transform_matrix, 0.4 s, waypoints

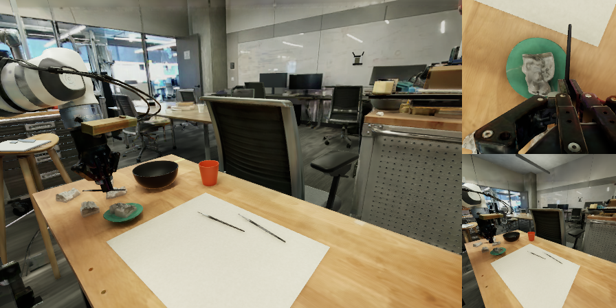R 429 167 115, 6 -18 -98, -94 -35 1, 4. Camera 240 -468 387, 70 64 -31, 67 -74 -2
matrix: 0.345 -0.937 0.062 0.429 -0.918 -0.350 -0.185 0.167 0.194 0.007 -0.981 0.115; gripper: 0.004

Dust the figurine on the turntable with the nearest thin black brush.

matrix: 0.301 -0.939 0.166 0.453 -0.821 -0.344 -0.455 0.147 0.485 0.001 -0.875 0.154; gripper: 0.000
